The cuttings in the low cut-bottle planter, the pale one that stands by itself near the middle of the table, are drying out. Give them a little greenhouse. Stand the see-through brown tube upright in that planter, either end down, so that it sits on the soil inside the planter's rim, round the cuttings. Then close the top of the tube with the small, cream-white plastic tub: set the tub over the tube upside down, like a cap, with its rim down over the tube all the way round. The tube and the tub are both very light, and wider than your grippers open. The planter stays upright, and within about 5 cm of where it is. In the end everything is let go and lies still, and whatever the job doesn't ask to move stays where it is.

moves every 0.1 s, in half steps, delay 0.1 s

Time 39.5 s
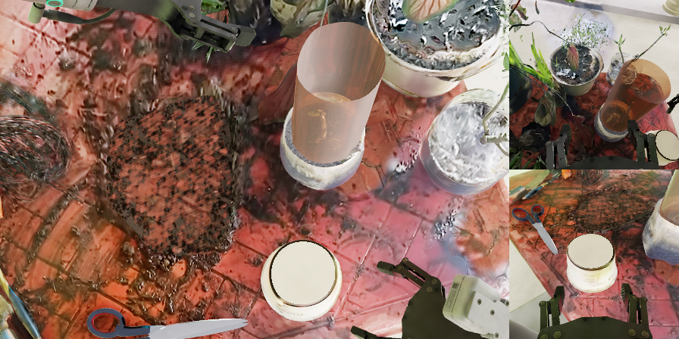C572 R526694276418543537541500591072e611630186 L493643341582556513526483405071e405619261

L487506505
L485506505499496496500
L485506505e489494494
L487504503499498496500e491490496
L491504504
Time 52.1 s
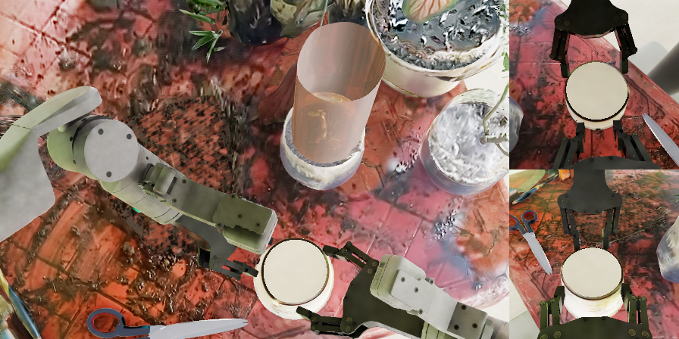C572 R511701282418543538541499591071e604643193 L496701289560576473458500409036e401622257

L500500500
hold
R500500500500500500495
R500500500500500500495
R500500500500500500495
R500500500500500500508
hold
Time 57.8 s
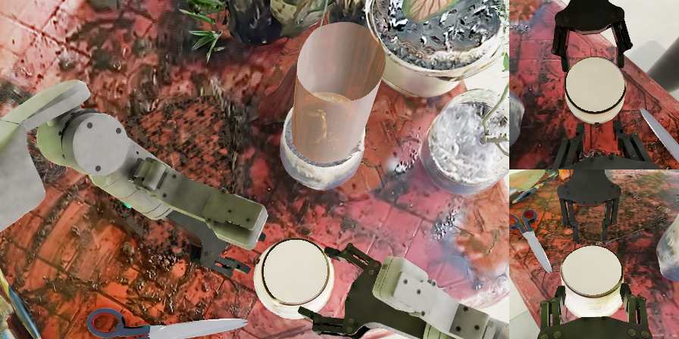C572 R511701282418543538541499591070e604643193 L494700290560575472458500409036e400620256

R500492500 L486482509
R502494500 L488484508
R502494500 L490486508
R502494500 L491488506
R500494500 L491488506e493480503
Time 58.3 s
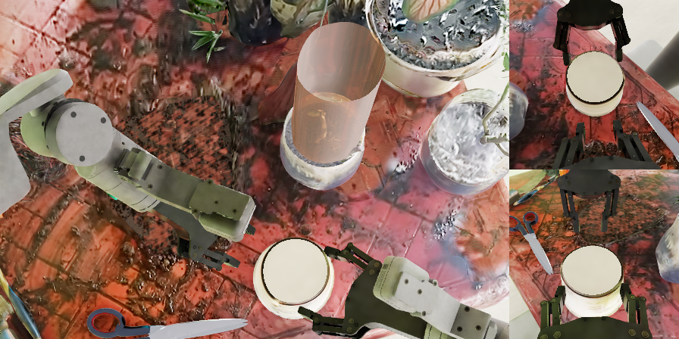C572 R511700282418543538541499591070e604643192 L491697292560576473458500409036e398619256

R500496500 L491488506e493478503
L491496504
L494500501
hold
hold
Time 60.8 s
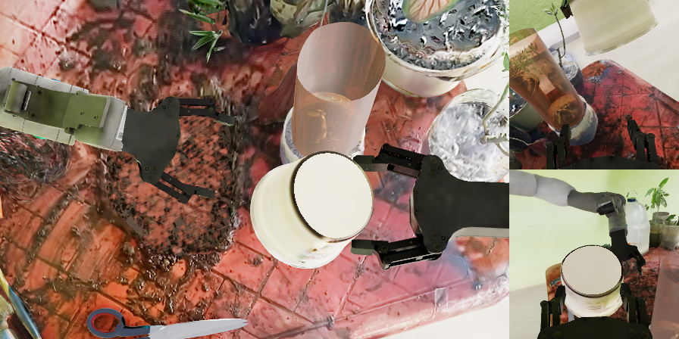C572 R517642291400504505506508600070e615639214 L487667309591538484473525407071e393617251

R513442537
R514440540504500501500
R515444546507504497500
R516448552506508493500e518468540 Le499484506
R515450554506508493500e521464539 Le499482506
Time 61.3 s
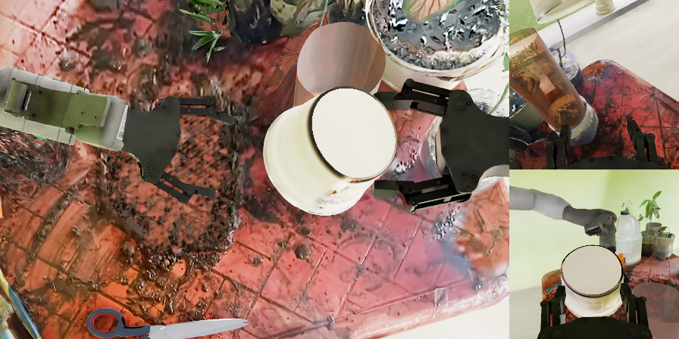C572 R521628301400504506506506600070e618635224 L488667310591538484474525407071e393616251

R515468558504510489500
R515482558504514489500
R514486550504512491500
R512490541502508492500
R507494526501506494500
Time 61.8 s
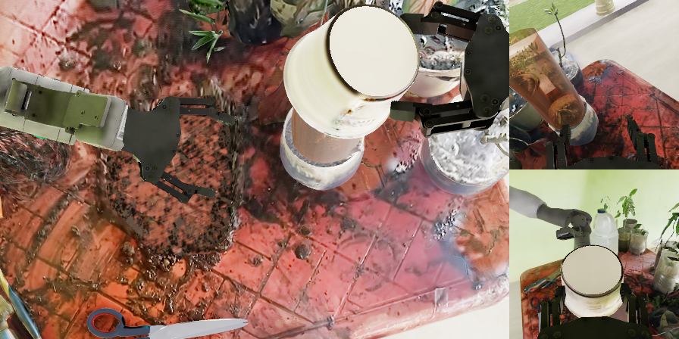C572 R524622313402512515515503599070e621629231 L487667310591538484474525407071e393615251

R504502521501504496500
R504508521501504496500 Le499484504
R504508521501504496500 Le499484506
R503506517501504496500
R503506515
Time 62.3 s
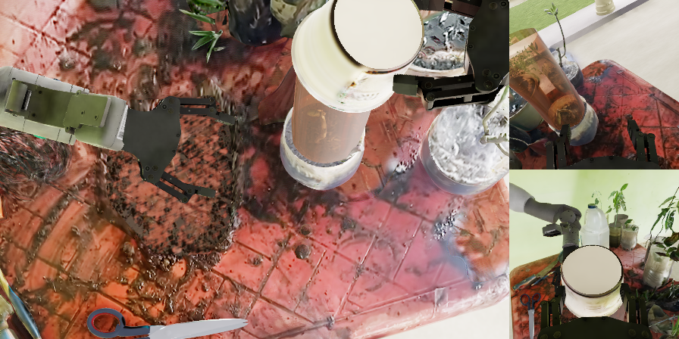C572 R525622319403516519519501598070e621628235 L487667310591538484474525407071e393613252

R503506515501504496500
R503504515
R503504513500504498500
R502504509
R501502504
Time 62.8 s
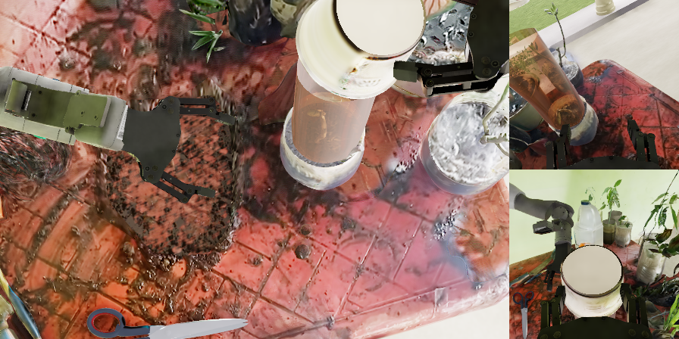C572 R526623323404518522523500597070e621628236 L487667310591538484474524407071e393613252

Le499488504
Le499488504
hold
hold
hold
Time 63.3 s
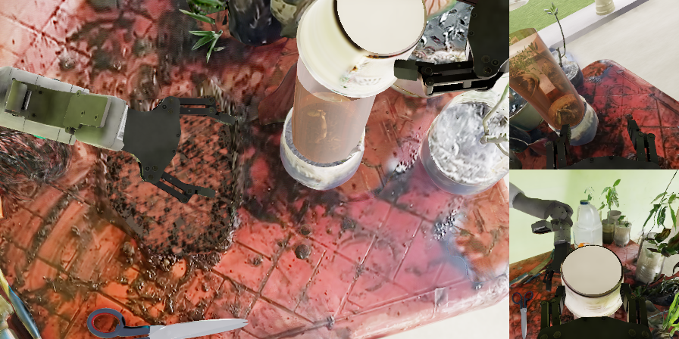C572 R526623323404518522523500597070e621628236 L487667310591538484474525407071e393611253

hold
R498506500
R498512498
R499514496
R499514496502500500500
R499514496
R499512496
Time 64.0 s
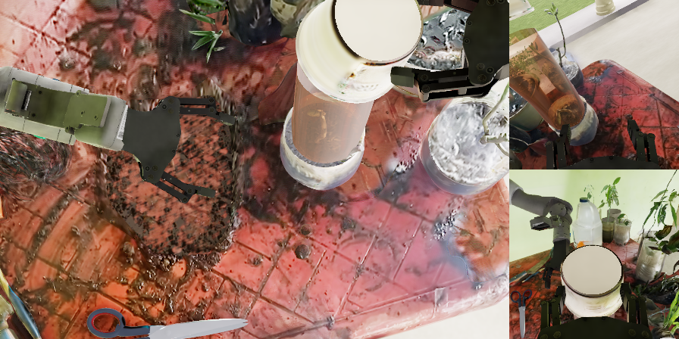C572 R526626323404519523523500597070e620629235 L487667310591538484474525407071e393611253

R498510498
R500512498
R500512498
R498514500
R496514499
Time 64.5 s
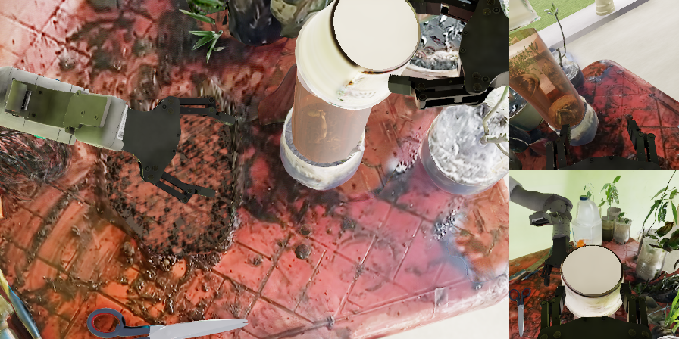C572 R526629322404518523523499597070e620629234 L487667310591538484474525407071e393611253

R496512499
R493508503500500498500
R489506504499500496500
R489502502
R492500498501498496500
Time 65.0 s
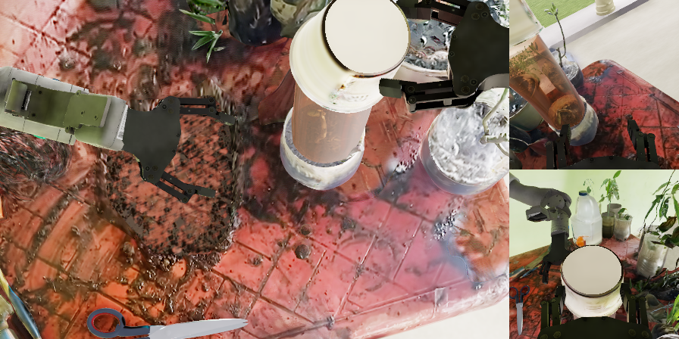C572 R525632323405520523523500597070e620630235 L487667310591538484474525407071e393611253

R496502499499500494500
R496500499499500494500
R496500499499500494500
R496500499499500494500
R496500499499498494500
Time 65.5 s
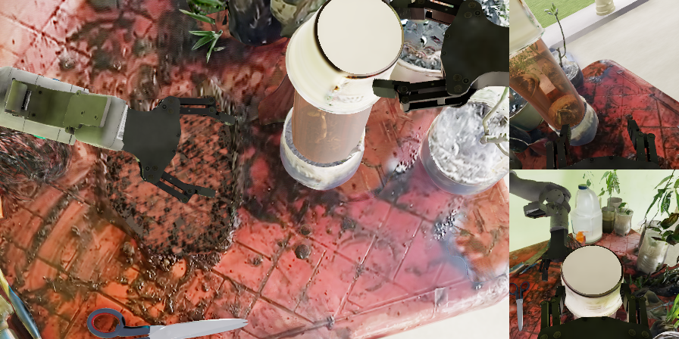C572 R524632323406525523523499597070e620629236 L487667310591538484474525407071e393611253

R496502499499498494500
R498502502499500494500
R498502500499500494500
R496500499499500494500
R496500499500500492500
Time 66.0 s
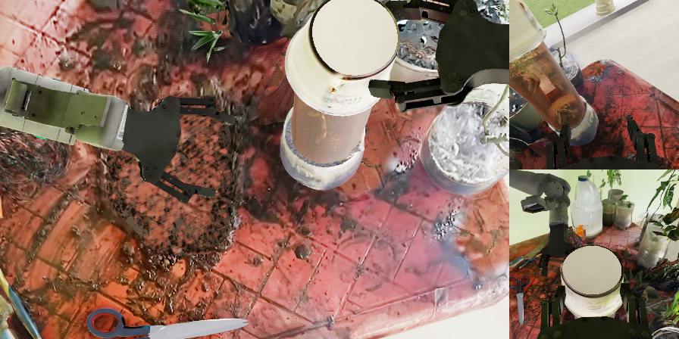C572 R523633323407531522523499597070e620628238 L487667310591538484474525407071e393611253

R498502500500500492500
R498502500499500494500
R498502500499500494500
R498502500499498494500
R498502500499498494500
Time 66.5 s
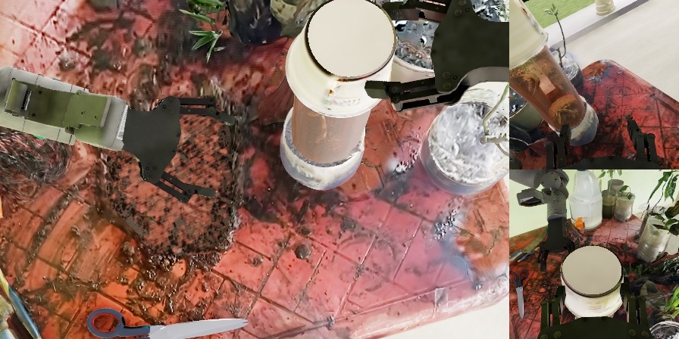C572 R522634323410537522523499597070e620626240 L487667310591538484474525407071e393611253

R498504500499500494500
R498506500499500494500
R496506499499500494500
R496506499499500494500
hold
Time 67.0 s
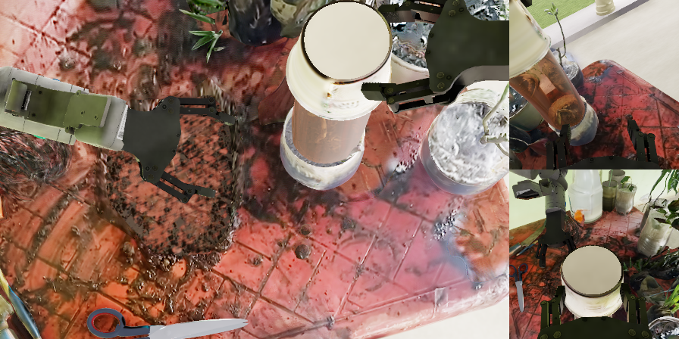C572 R522636323412542522523499597070e620625242 L487667310591538484474525407071e393611253

hold
hold
hold
R502490498504500501500
R503480496508500502500
R503476495509500504500
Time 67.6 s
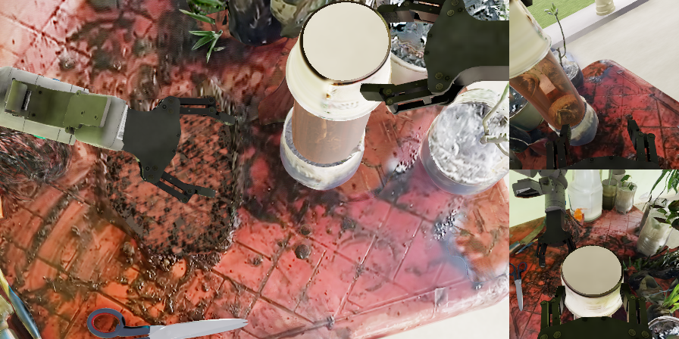C572 R522635323412542522523497597070e621625241 L487667310591538484474525407071e393611253

R503480495509500506500
R505482495507500507500
R507484495506500509500
R507486495506500509500
R507488495504500509500
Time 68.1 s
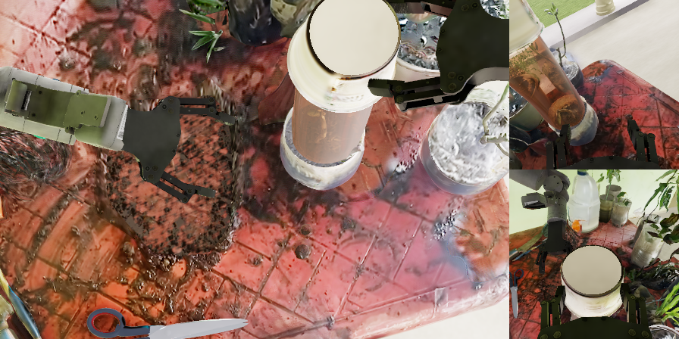C572 R523629322410535525523492597070e622624238 L487667310591538484474525407071e393611253

R507488497504498511500
R507490497504498511500
R508494500502500511500
R509494498502500511500
R509494498502500511500
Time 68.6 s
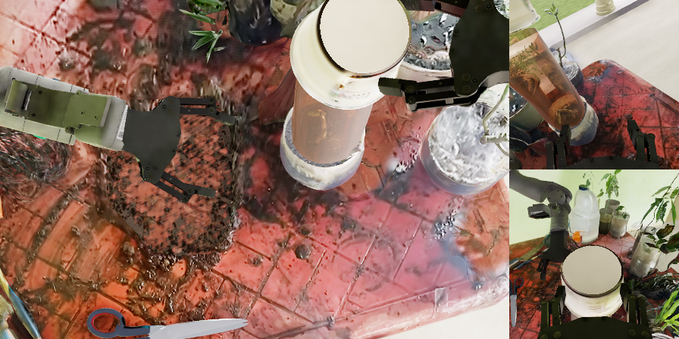C572 R524627321407526525523490597070e622626235 L487667310591538484474525407071e393611253

R506496499502500513500
R506496499500500512500
R508498500500500512500
R506498499501500506500
hold
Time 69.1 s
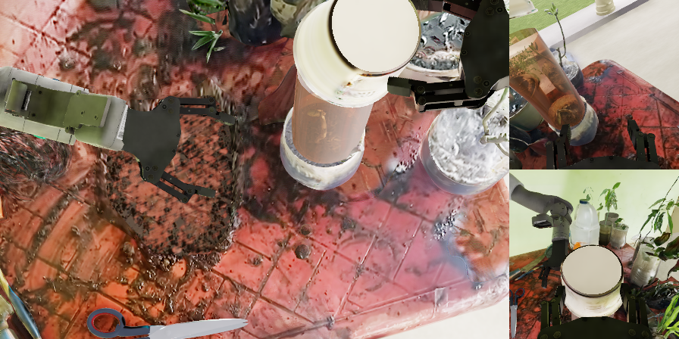C572 R526626321405517525524492597070e621629232 L487667310591538484474525407071e393611253

hold
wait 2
R498500500498500500500
R498502502496498499500
R497502504494498501500
R497504505492500500500
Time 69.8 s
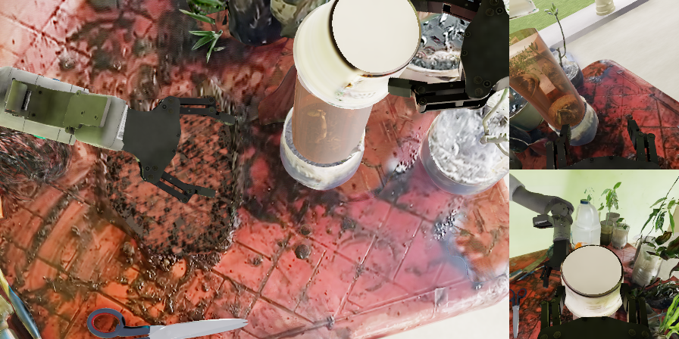C572 R526626321404517524523493597070e621629233 L487667310591538484474525407071e393611253

R495506503494500499500
R495508503494498499500
R500512502
R500514502
R500514502
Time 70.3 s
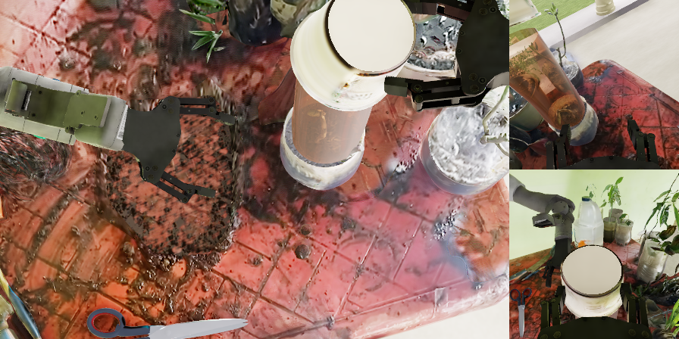C572 R525628321404519522522498597070e620629234 L487667310591538484474525407071e393611253

R496514501
R491512502
R493508503
R493506503499500496500
R491506504499502494500
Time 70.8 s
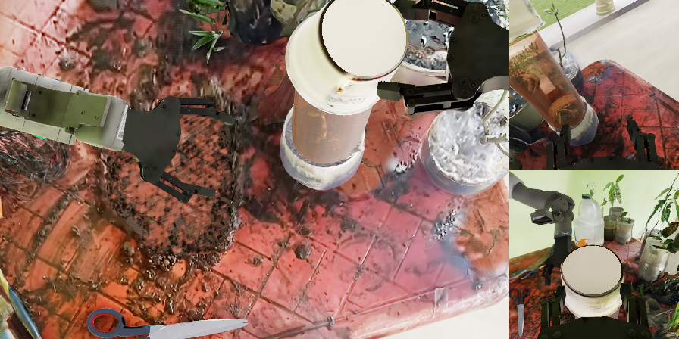C572 R524630322404519522522498598070e620630235 L487667310591538484474525407071e393611253

R491506502499500494500
R494504499497500493500
R496502501497500493500
R496502501499500494508
R498504502499500494500
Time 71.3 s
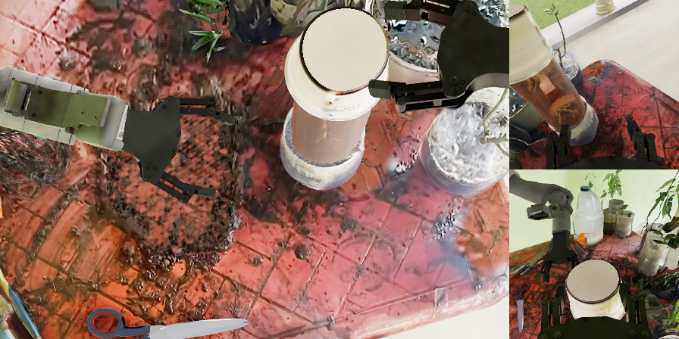C572 R522631322406525522522498597068e620629236 L487667310591538484474525407071e393611253

R500500500500500500500
R500500500500500500508
hold
hold
R500502500500500500508
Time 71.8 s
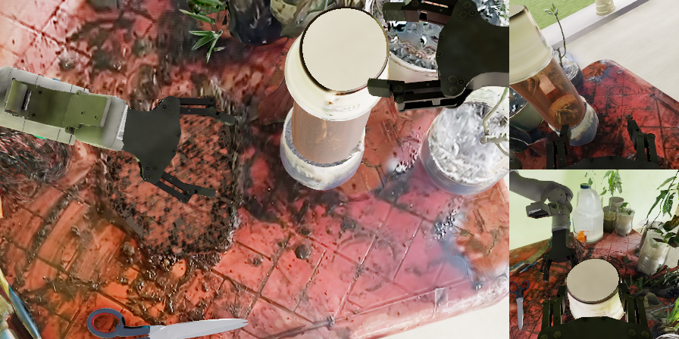C572 R522631322406526522522498597065e620629237 L487667310591538484474525407071e393611253

hold
R502490500498500500500
R502480502494498501508
R504472503
R504472503498500502500
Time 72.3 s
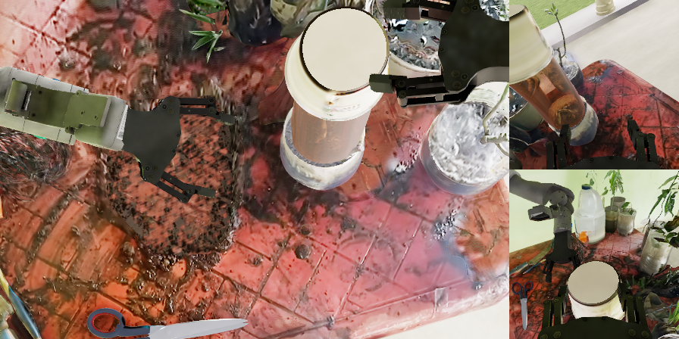C572 R522629322406526521522501598063e620628238 L487667310591538484474525407071e393611253

R506472501499500504508
R508470500
R510474500503500507500
R511478498502500509508
R506490499
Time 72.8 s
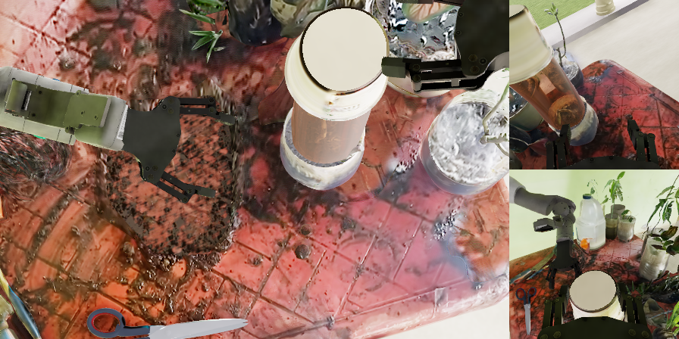C572 R524623322405523520521501598061e620627238 L487667310591538484474525407071e393611253

R504496501
R502498500502500500508
hold
hold
R500498500500500500508
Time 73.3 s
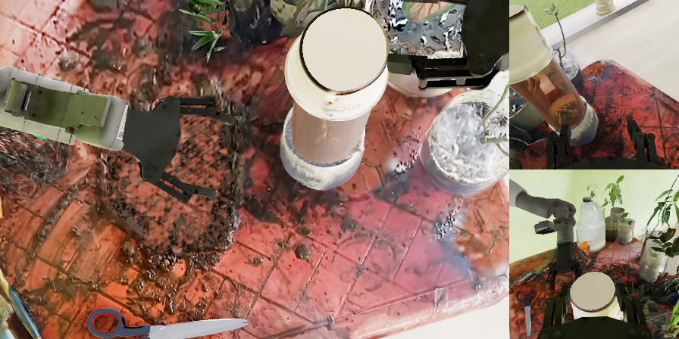C572 R525622322404521521521501598059e621627238 L487667310591538484474525407071e393611253

hold
R501502496
R499506494499500496508
R499510494499500494500
R501510494500500492500
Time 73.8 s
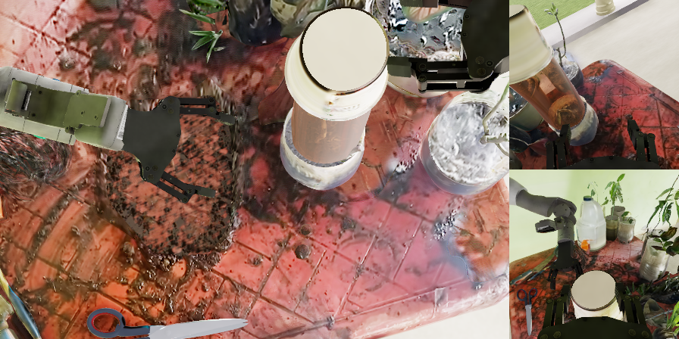C572 R525623321405523520521501598057e621627237 L487667310591538484474525407071e393611253

R501512494499500494508
R501512496499502494500
R500510498
R500510498498500498508
R500514500
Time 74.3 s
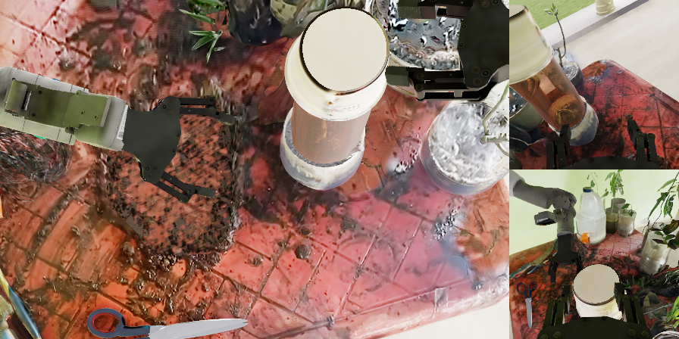C572 R525625320406527521522501598055e622625236 L487667310591538484474525407071e393611253

R500516500
R496514501500500500508
R491512502
R494508501
R491506502499500496508
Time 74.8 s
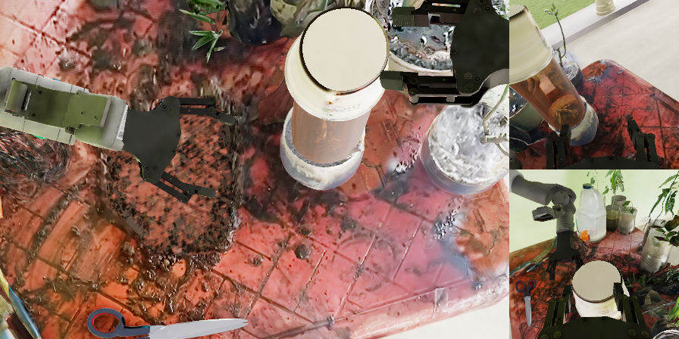C572 R524628320406528521522501598052e621626237 L487667310591538484474525407071e393611253

R489508504499500494500
R489504502499500494500
R494502501499500494508
R496502501499500494500
R496502501499500494500
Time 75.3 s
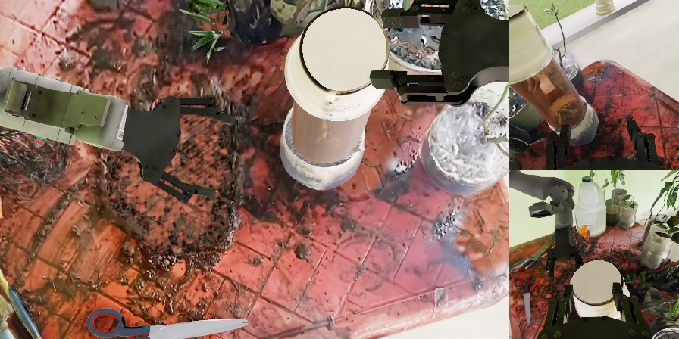C572 R522629321408532520522501598050e621626239 L487667310591538484474525407071e393611253

R494502501497500493508
R494502501497500493500
R496502501499500494500
R496504501499500494508
R496504501500500492500
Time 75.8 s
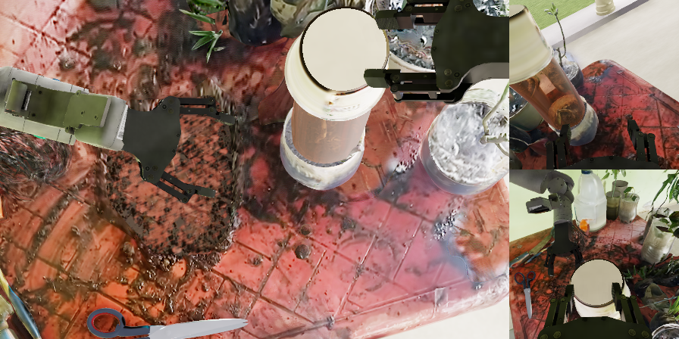C572 R521630321409538520522502598048e621625241 L487667310591538484474525407071e393611253

R496502501500500492500
R496502501499500494508
R498504502499500494500
R498504502499500494500
R496504499499500494508
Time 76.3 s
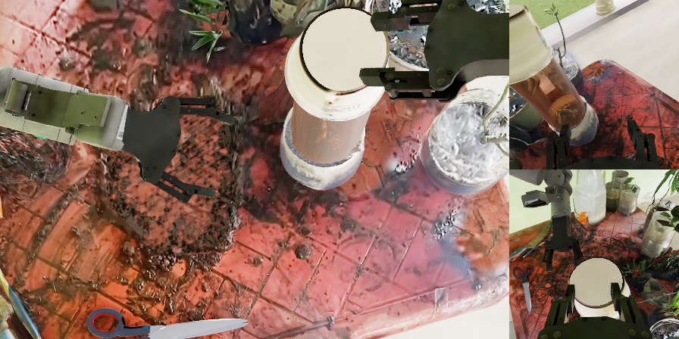C572 R521631321412543520522501597046e621624243 L487667310591538484474525407071e393611253

R496504499497500493500
R496506499497500493500
R496506501499500494508
R494506501499500494500
R494508499499498494500
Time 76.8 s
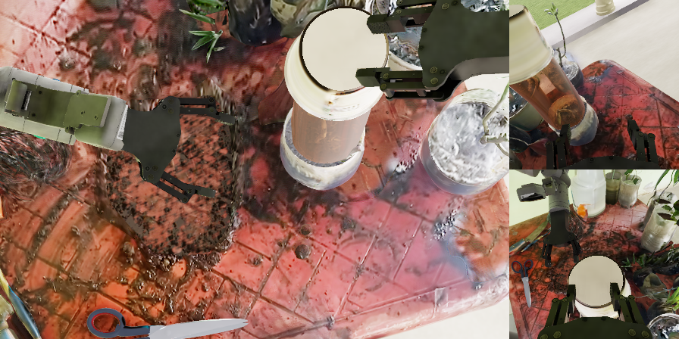C572 R520632322415548519523501597044e620623246 L487667310591538484474525407071e393611253

R494510499497498493508
R498510500
R500500500500500500500
R500500500500500500508
hold
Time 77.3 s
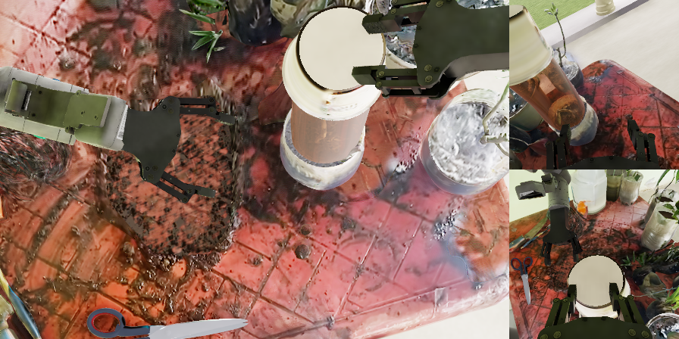C572 R519632322416550519522500598042e619623247 L487667310591538484474525407071e393611253

hold
R500502500500500500508
hold
R506488499
R513476497500500500508
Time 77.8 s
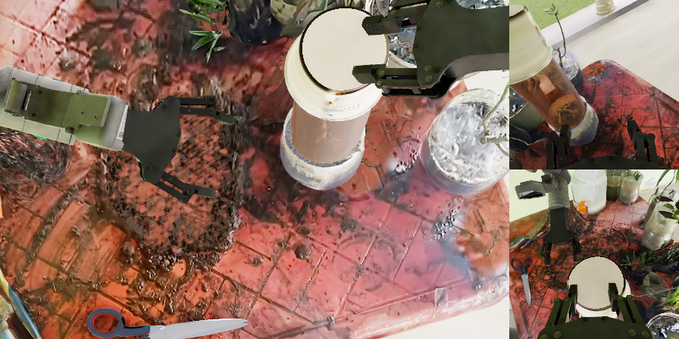C572 R519632322416551519522500598040e619623247 L487667310591538484474525407071e393611253

R531466496500500500532
R547464491500500500533
R552474494502502498522
R544488495502502498505
R536496493
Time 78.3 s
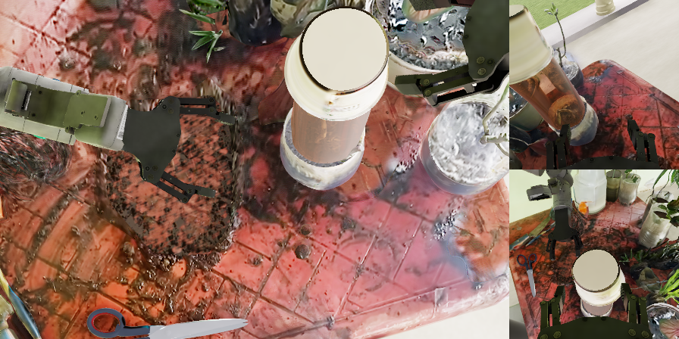C572 R528625320416551518522500598071e624616243 L487667310591538484474525407071e393611253

R529496496
R523496497
R519498498
R517500497
R515498497
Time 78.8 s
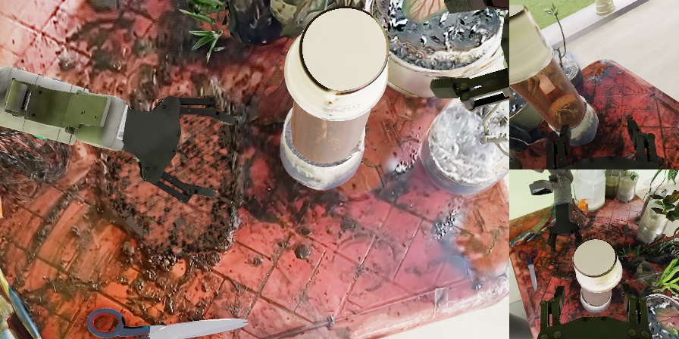C572 R534624318416551519522500598071e626611238 L487667310591538484474525407071e393611253

R515498499e509472487
R515498499e509472487
R515502499
R506500499
hold
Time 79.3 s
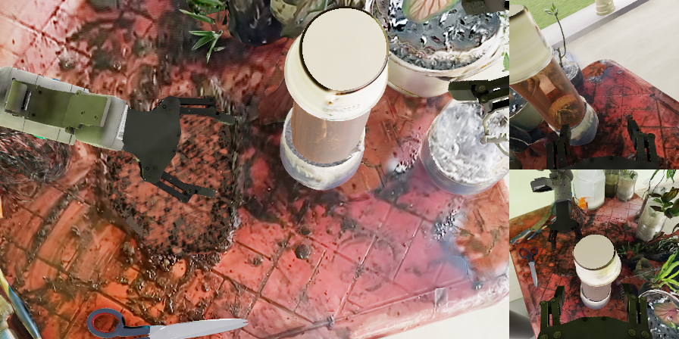C572 R537623318416551519522500598071e628607235 L487667310591538484474525407071e393611253

hold
hold
hold
hold
hold
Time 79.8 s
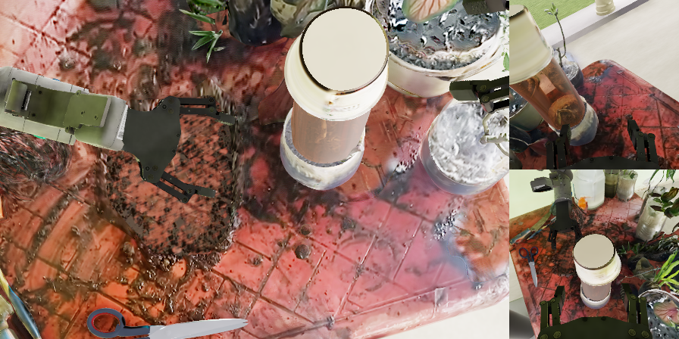C572 R537623318416551519522500598071e628607235 L487667310591538484474525407071e393611253

hold
hold
hold
hold
hold
